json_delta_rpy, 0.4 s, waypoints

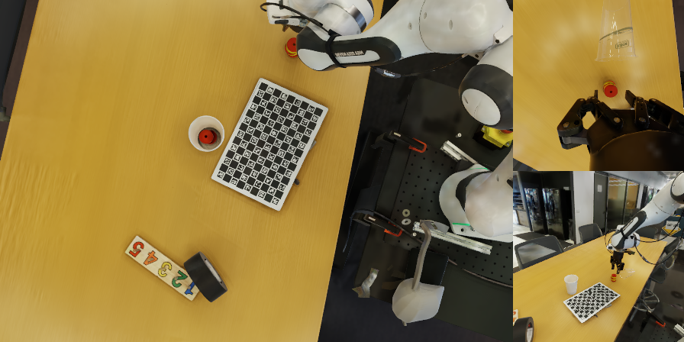R 547 -233 82, 3 6 -100, -94 35 -1, 62. Camera 488 219 1473, 3 -7 -100, -94 -35 0

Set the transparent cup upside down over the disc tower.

{"arm": {"position": {"x": -25.7, "y": -54.1, "z": 23.0}, "rotation": {"roll": 14.5, "pitch": -4.3, "yaw": 1.3}}}
